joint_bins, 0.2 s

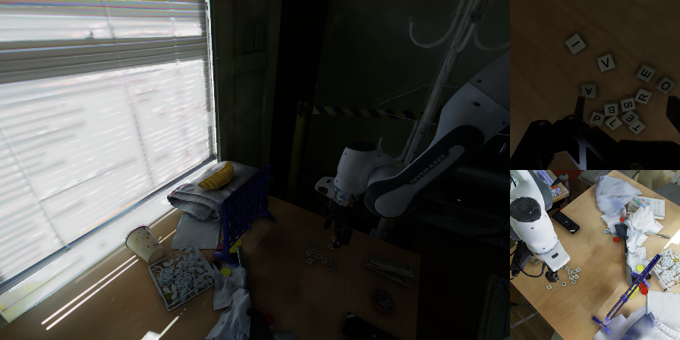R joints -35 22 32 -135 -27 155 -33, 511 5 77, 3 1 -100, -80 60 -2, 80. Camera 302 610 697, 58 -61 -53, -71 -70 4

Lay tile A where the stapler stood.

128 133 127 136 128 125 126 229
